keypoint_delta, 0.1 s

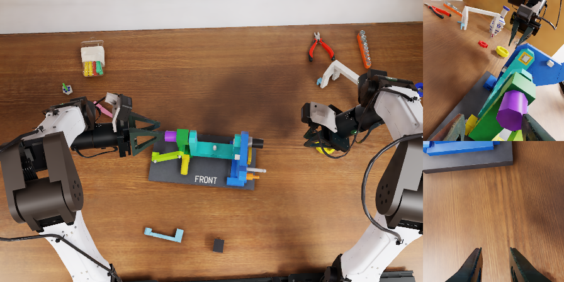R 251 820 323, -60 80 -5, 11 14 98, 22. L -126 779 331, 98 14 17, 21 -49 -84, 45. Camera 906, 1 93 36, 100 -1 0

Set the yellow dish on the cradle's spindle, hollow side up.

R517487513544531516550526506 L500500500499502504501498496
